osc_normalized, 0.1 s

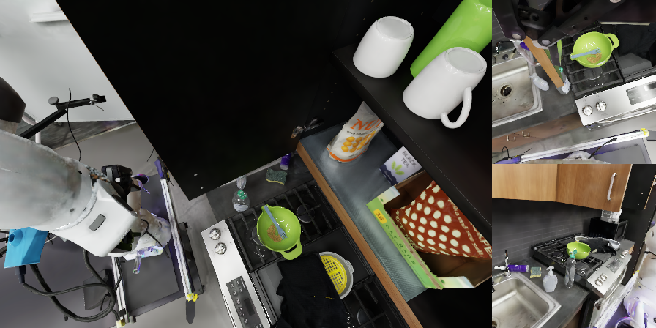R 135 -130 867, 8 15 -99, -23 -96 -16, 89. Camera 293 -342 1357, 17 42 -89, 93 -37 0

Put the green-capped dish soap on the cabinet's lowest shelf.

[0.044, -0.007, -0.052, 0.015, -0.029, 0.066, -1.00]
